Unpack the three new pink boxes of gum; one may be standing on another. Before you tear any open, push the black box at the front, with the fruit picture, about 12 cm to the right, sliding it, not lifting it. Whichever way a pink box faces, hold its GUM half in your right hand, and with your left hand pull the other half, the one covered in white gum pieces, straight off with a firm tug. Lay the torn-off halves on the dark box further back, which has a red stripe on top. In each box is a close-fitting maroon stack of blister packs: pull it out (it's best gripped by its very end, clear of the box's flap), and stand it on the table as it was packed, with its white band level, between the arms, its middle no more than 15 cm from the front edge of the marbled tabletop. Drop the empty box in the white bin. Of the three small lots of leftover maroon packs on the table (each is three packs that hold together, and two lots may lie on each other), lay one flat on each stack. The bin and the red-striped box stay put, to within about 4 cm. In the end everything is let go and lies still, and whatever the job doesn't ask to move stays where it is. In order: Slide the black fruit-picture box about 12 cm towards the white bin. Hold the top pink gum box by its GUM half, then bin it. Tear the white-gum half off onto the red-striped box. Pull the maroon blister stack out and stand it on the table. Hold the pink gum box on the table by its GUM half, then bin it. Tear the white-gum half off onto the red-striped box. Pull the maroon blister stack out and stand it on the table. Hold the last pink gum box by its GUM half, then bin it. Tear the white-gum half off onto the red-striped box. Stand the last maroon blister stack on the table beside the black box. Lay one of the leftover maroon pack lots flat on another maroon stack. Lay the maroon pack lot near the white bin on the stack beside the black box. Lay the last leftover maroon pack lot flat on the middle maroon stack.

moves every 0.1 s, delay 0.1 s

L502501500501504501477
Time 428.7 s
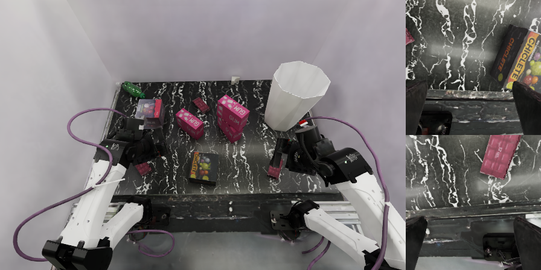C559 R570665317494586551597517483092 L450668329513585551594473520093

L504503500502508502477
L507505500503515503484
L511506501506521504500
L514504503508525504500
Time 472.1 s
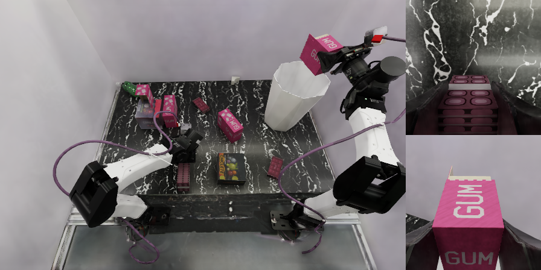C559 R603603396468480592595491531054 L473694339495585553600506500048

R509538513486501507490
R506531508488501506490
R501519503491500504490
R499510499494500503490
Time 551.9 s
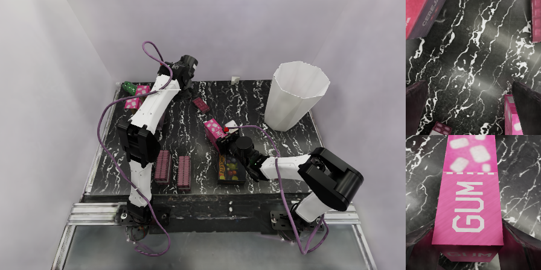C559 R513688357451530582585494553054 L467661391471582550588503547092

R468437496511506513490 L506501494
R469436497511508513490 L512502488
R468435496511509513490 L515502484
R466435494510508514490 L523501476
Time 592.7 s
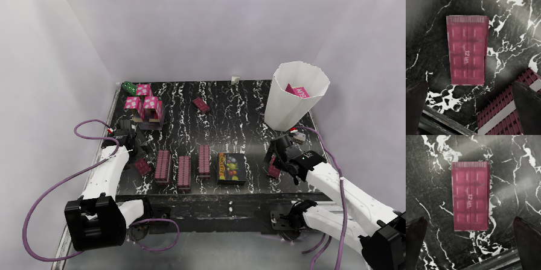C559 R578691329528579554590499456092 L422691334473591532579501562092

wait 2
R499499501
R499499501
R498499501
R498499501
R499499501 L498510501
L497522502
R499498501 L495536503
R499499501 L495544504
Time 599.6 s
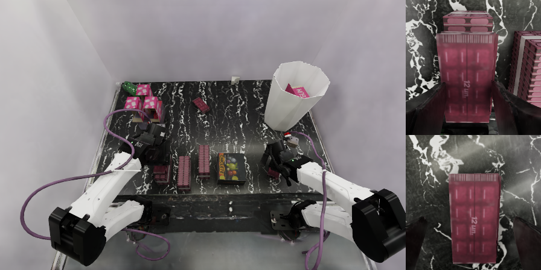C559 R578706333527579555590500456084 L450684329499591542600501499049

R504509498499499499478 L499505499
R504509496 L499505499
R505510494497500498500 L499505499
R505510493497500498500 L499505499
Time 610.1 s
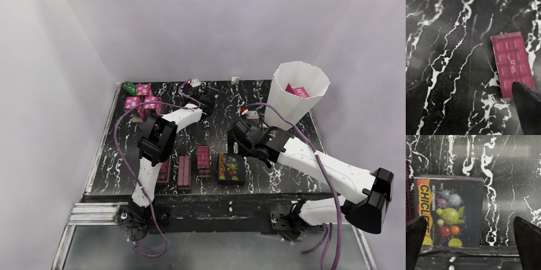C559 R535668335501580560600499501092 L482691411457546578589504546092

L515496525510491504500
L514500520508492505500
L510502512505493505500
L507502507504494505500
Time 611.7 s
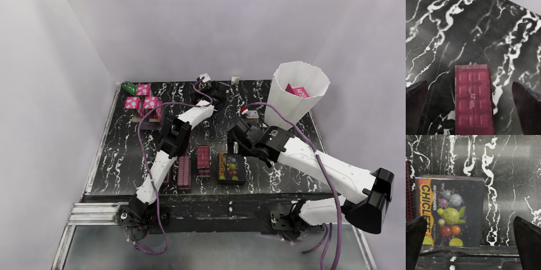C559 R535668335500580561600499501092 L490691426447533579583501555092

L502503495500498503500
L502503497
L500502499
L498500500
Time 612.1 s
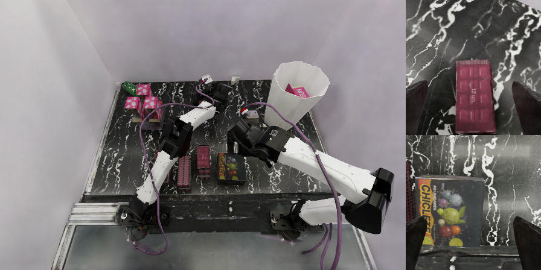C559 R535668335500580561600499501092 L491692424446531578583504556092

L498497501
L498497501
L499497501
L499497501
L499497501
L500497501
L500497501
L501497500
L500507503
L500517505
L499531509500499499500
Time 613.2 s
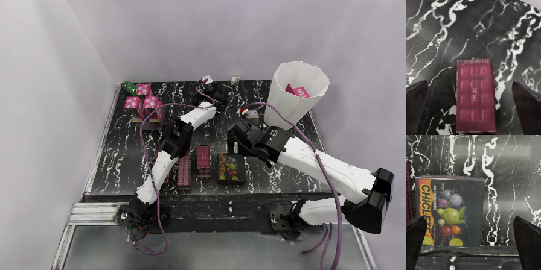C559 R535668335500580561600499501092 L491692424445531578582503557092

L499545512
L498550510
L496547508
L497527506500499499469
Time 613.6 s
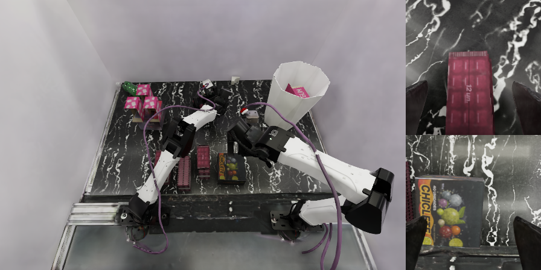C559 R535668335501579561600499501092 L491703426444531577582505557092

L499512505502499498469
L500506504502500498478
L500504504
L499505504
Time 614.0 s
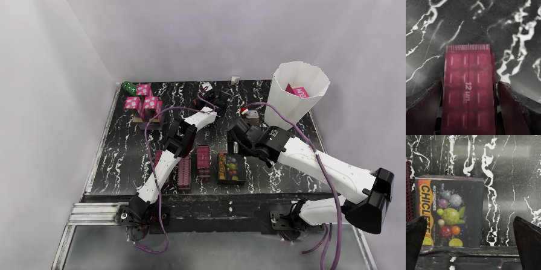C559 R535668335501579561600499501092 L491706427444531577582504558062

L499506503
L498506502
L498507501499500500460
L498507500499500500460
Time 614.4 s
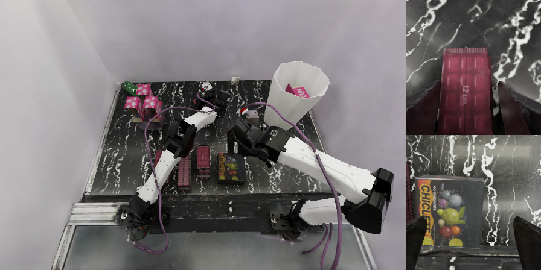C559 R535668335501579561600499501092 L491706427444531577581502558050

L499508499498500501460
L500508499498501501460
L500507498498501501460
L500507498498501501460
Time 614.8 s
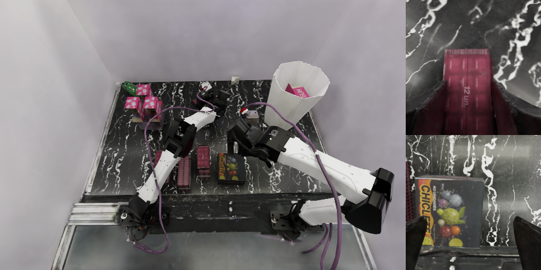C559 R535668335501579561600499501092 L491706428444530577581501558049

L500497497
L499486497
L496476481498503501490
L492466465498505501490
L490461453498506501490
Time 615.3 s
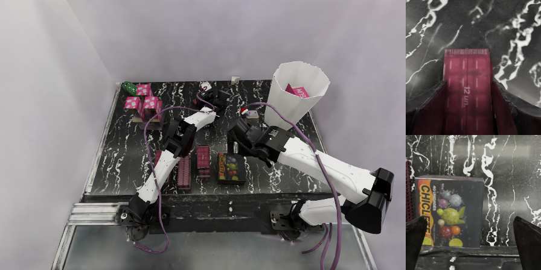C559 R535668335501579561600499501092 L488706424444531577581503558049

L494455454500508499490
L502450461504508497490
L506445463507509495490
L506440465508508495490
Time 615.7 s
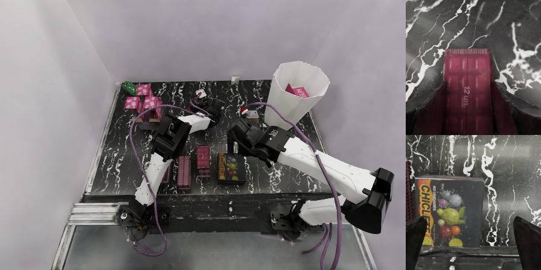C559 R535668335501579561600499501092 L482703408447535577584511553049

L504439464509508494490
L502441464509507494490
L501445462508507495490
L501449462507508496490
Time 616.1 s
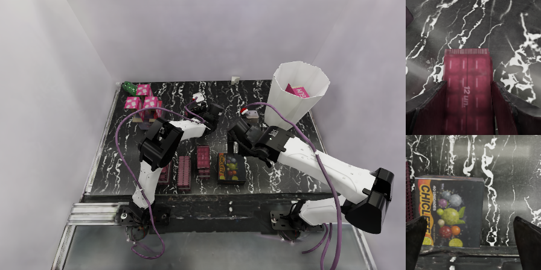C559 R535668335501579561600499501092 L480694396452534581587509548049

L500451461506508496490
L499453460506508496490
L498454459506507496490
L497456458505507496490
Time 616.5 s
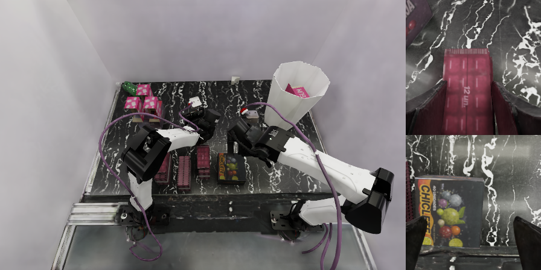C559 R535668335501579561600499501092 L478686384458534584590507543049

L497460457505507497490
L494463455504507498490
L493469452503508499490
L492473451502508499490
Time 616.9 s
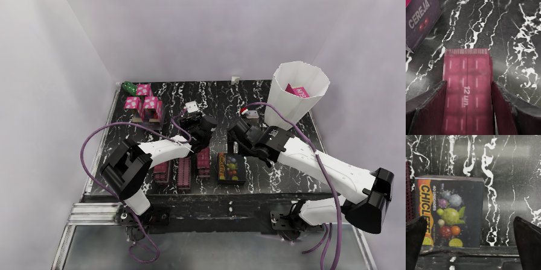C559 R535668335501579561600499501092 L477678371465533588593504536049

L492476451502508499490
L493481450501508500490
L493486449501508500490
L492489449502508500490
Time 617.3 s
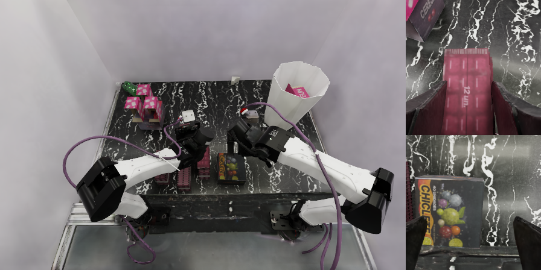C559 R535668335501579561600499501092 L476673357475533591597503525049

L490493449502507500490
L489496450502507500490
L490497451502507500490
L489500452502507500490
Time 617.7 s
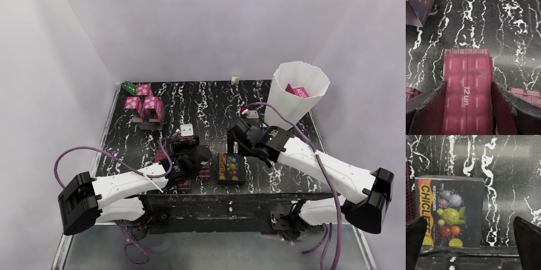C559 R535668335501579561600499501092 L477673342487533593599503513049

L488501454503506500490
L486500466503503500490
L485501472503501501490
L484501476503500501490
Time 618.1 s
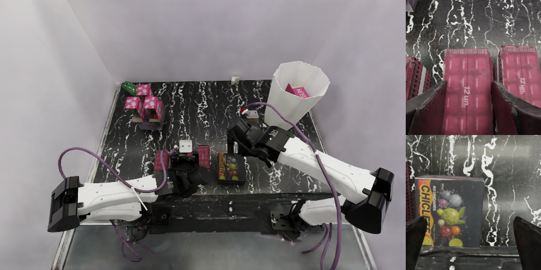C559 R535668335501579561600499501092 L477674330496534594600502503049

L485499481504500501490
L487501486504500500490
L487503493505498500490
L488505495505498500490
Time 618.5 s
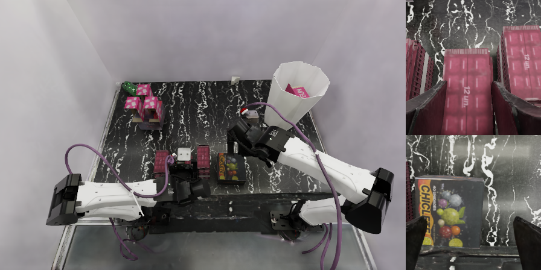C559 R535668335501579561600499501092 L476677324499535594600502501049

L490505495505499500490
L491501497504499500490
L492500499505499500490
L492501501505499500490
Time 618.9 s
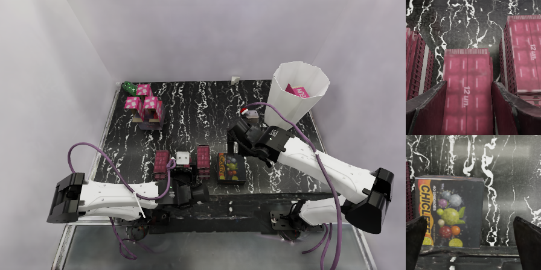C559 R535668335501579561600499501092 L475680323499535594600502501049

L492503501505499501490
L495502501505499500490
L497498501505499499490
L497495501505500499490
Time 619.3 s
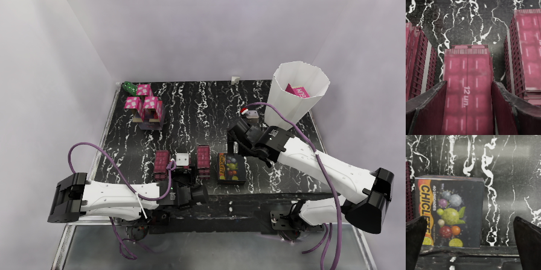C559 R535668335501579561600499501092 L474682323497534594600504501049

L496495501504500499490
L496495501504500499490
L496495500504500500490
L495495500503500500490
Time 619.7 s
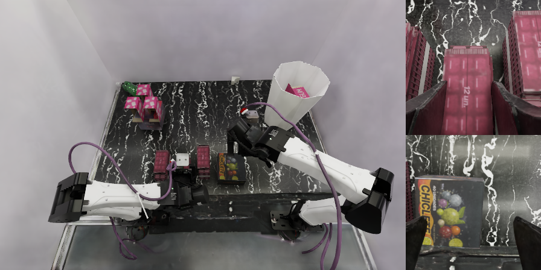C559 R535668335501579561600499501092 L474682323497534594600503502049

L496495500503500500490
L496495501
L497496501
L497498501
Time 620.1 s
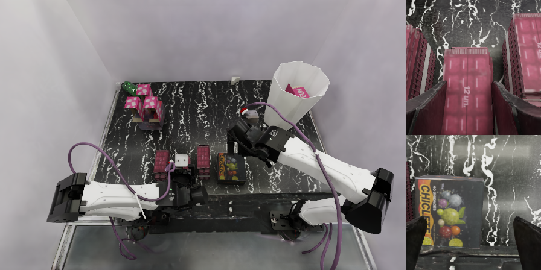C559 R535668335501579561600499501092 L474681323498532595600502502049

L498499500
hold
hold
hold
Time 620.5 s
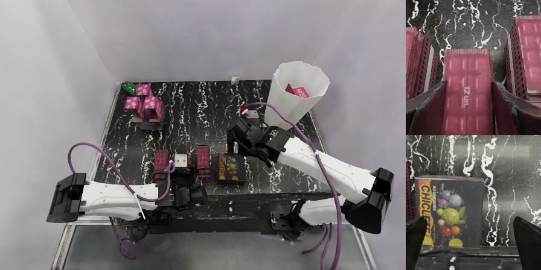C559 R535668335501579561600499501092 L473681323497531595600503502049

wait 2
L501502501
L501503502
L501504503
L502505504
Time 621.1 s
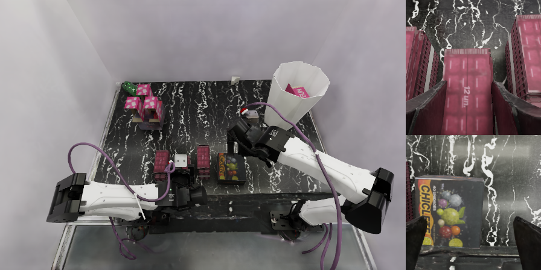C559 R535668335501579561600499501092 L473681323498531595600503502049

L503505504
L502505504
L502505504
L501506504
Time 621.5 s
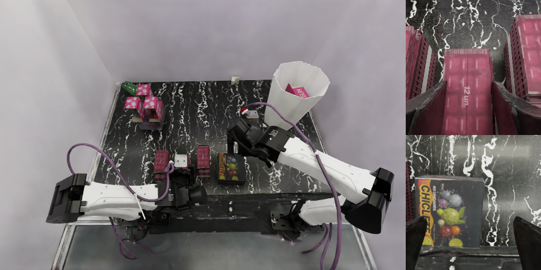C559 R535668335501579561600499501092 L474682324498530595600501502049

L501508504
L500509504
L500509503498501501518
L500510501497501501518
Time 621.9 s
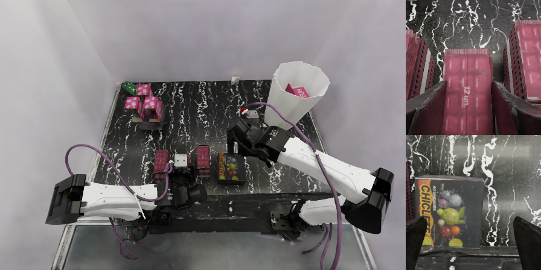C559 R535668335501579561600499501092 L474682325498528596600501502049

L501510500496501502518
L503507500496501501500
L504506500496501500500
L504506500496502500500
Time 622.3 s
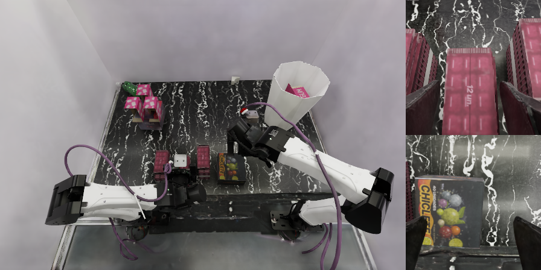C559 R535668335501579561600499501092 L473683325497528596600502503066

L504505499497502500500
L503500499
L501495498
L500491498
